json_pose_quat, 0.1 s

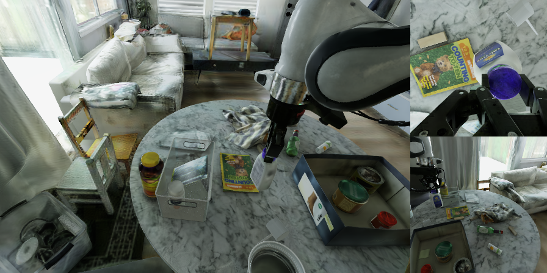R 558 88 243, 0 -1 -100, -58 81 -1, 40. Camera 366 465 595, 61 -49 -63, -60 -80 5
{"arm": {"position": [0.558, 0.088, 0.243], "rotation": [0.001, 0.305, -0.952, 0.005], "gripper": 0.040}}

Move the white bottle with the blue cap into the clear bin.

{"arm": {"position": [0.591, 0.130, 0.260], "rotation": [0.003, 0.262, -0.965, -0.003], "gripper": 0.000}}
